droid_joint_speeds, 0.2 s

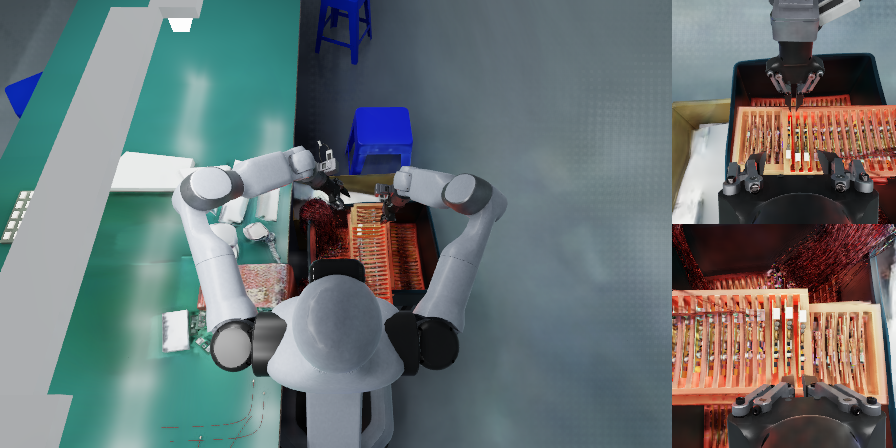R joints -136 -67 58 73 66 -10 -43, 538 -190 -46, 1 19 -98, 100 -1 1, 10. L joints 134 70 -78 -76 -78 13 38, 547 -56 88, 0 -55 -83, -100 -1 0, 59. Camera -143 10 1265, 46 -1 -89, -1 -100 1

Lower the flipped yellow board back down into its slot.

[0.12, 0.04, -0.02, 0.07, -0.01, -0.01, -0.06, 0.90, 0.00, 0.00, 0.00, 0.00, 0.00, 0.00, 0.00, 0.34]
